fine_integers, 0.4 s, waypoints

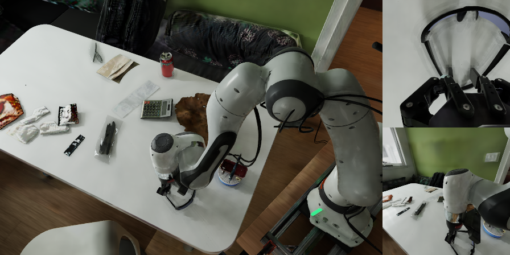R 443 357 16, -1 -1 -100, -35 94 0, 38. Camera 36 597 1135, 42 -36 -83, -67 -74 -1
44321,35745,1576,5563,-30820,65,3830

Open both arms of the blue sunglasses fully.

45003,35990,787,5517,-30894,-26,7378
